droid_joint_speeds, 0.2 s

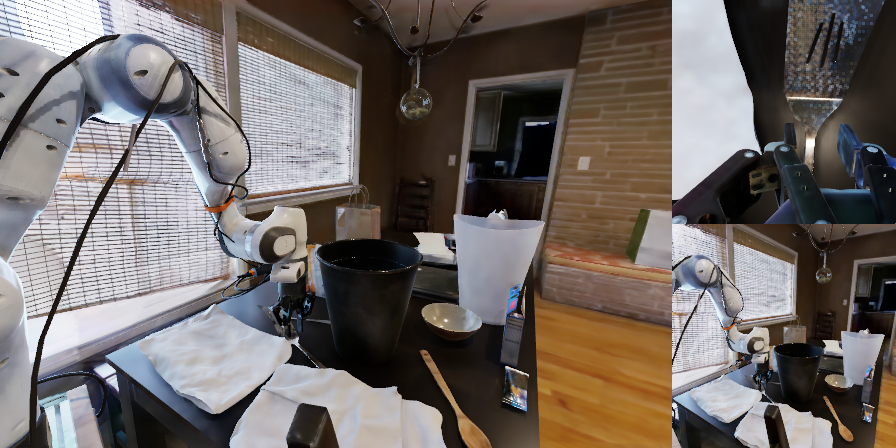R joints 11 25 -2 -126 -2 151 107, 545 80 44, 0 -2 -100, 99 -10 0, 36. Camera 85 -525 510, 70 68 -21, 70 -71 1

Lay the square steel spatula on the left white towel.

[0.22, 0.13, -0.28, 0.12, -0.38, -0.12, 0.30, 0.59]
